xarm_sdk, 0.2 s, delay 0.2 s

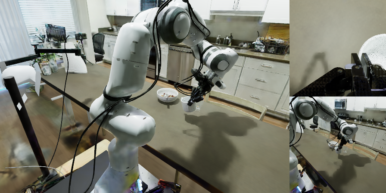R 507 -1 151, -36 39 -85, 76 65 -2, 8. Camera -276 -360 640, 65 59 -48, 67 -74 0
arm.set_servo_cartesian([507.4, -0.6, 151.4, -178.7, -31.9, 130.2])
arm.set_gripper_position(80)

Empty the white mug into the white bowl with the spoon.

arm.set_servo_cartesian([518.5, -26.7, 104.6, -179.4, -43.7, 129.2])
arm.set_gripper_position(0)
